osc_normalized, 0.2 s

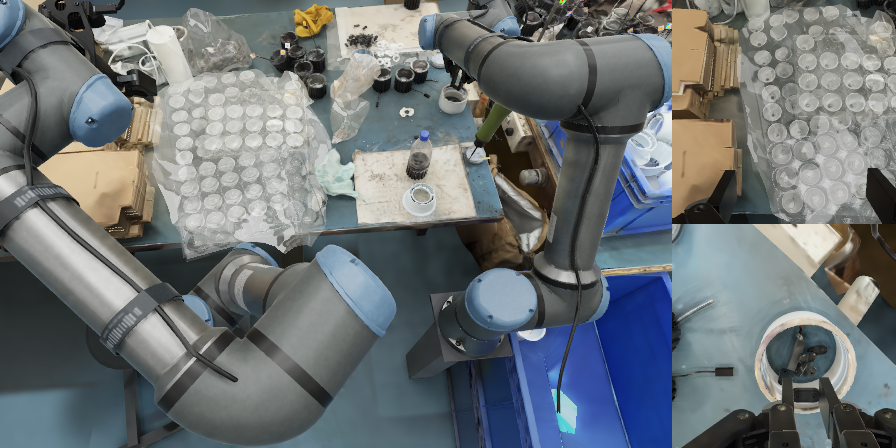R 698 -416 89, 0 0 -100, -72 -69 0, 20. L 373 363 430, 49 0 -87, 0 -100 0, 88. Camera -194 24 961, 46 -3 -89, -9 -100 -1

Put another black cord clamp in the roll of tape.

[0.021, -0.031, 0.012, 0.000, -0.007, 0.016, 0.57, 0.000, 0.000, 0.000, 0.000, 0.000, 0.000, -1.00]
